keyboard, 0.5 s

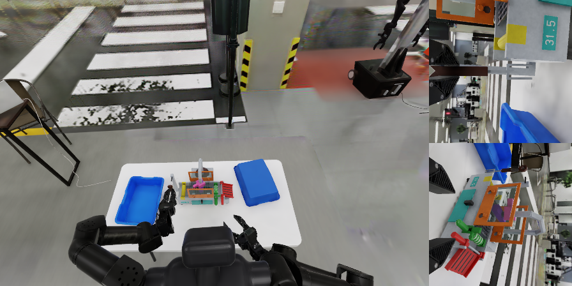R 58 1096 377, -53 32 79, 83 -1 56, 59. L -276 1107 553, -5 34 94, -100 4 -6, 13. Camera 1304, -2 77 64, 100 2 0

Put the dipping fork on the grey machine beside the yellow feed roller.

L> a1 w21 i3 e2 j2 x13
